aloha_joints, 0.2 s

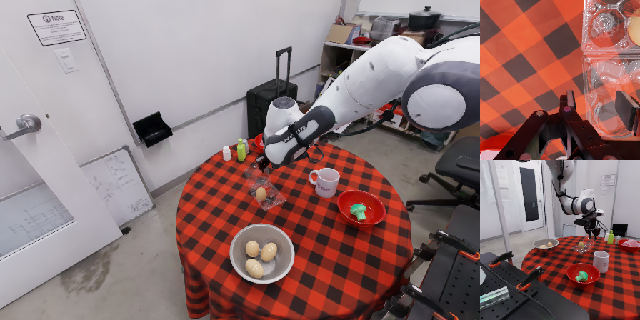R joints 1 61 -6 -81 2 156 16, 768 -66 105, 23 -8 -97, 32 95 0, 46. Camera 282 508 760, 59 -51 -63, -69 -72 -7
[0.009, 1.058, -0.111, -1.418, 0.032, 2.717, 0.274, 0.52]

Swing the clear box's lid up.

[-0.017, 1.126, -0.086, -1.306, 0.027, 2.633, 0.230, 0.52]
